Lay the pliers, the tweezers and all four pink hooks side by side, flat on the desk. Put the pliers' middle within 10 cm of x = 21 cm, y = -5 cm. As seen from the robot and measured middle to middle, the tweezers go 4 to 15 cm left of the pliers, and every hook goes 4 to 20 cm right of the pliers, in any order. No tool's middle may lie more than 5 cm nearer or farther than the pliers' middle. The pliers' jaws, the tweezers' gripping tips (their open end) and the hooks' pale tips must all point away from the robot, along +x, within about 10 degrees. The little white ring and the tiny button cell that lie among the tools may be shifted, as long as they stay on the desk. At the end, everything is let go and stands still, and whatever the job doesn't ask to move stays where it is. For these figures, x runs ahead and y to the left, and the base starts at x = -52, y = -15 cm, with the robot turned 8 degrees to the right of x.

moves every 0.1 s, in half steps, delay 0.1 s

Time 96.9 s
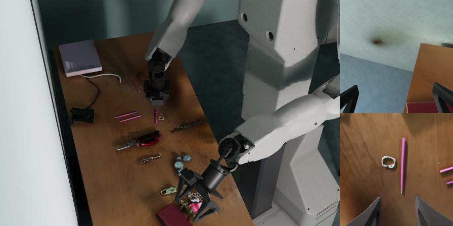C545 R489876642501600501400501497042e543765716 L513820472439563452446512583089e634786562 E500562

R490542500
R493540500
R497534498e513520470
R502526497e516518477
R513522492
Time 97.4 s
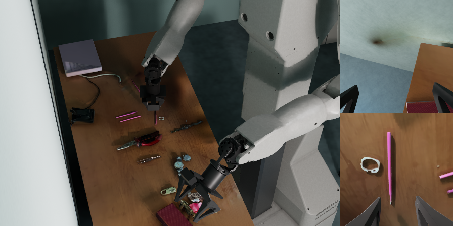C545 R485885644499600501400499497042e543768711 L513820472439563452446512583089e634786562 E500562

R509514497
R504508498
R501502498
R503500495
R503500495
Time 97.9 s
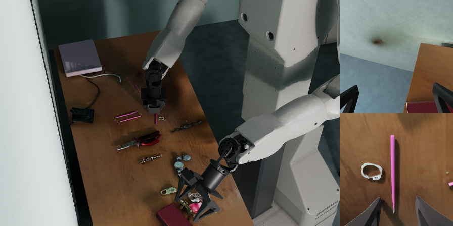C545 R486887643501600501400501497042e545770709 L513820472439563452446512583089e634786562 E500562

R502500497
R502500497
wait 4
R500500500500502500478
R500504500500502500478
R503504499500500500490
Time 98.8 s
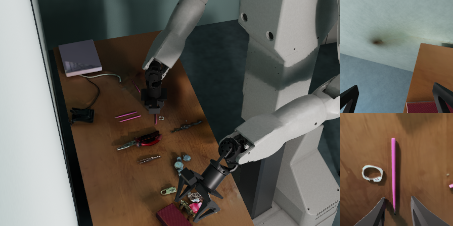C545 R487888643501600500400501498025e545770709 L513820472439563452446512583089e634786562 E500562

R500502500
R497502501500500500481
R497502501500500500481
R487500501501500506493
R483500500500500507500
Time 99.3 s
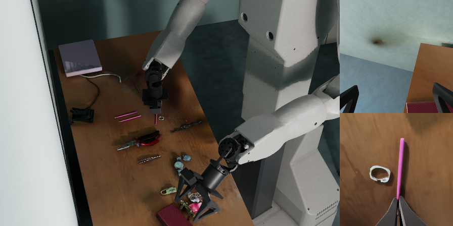C545 R488888643504600500400504498003e545771709 L513820472439563452446512583089e634786562 E500562

R483500500500500507500
R484502501500500507500
R484492501500500507498
R484482501500500507498
R489460502501500506498
R499440502
R494442508e507482532
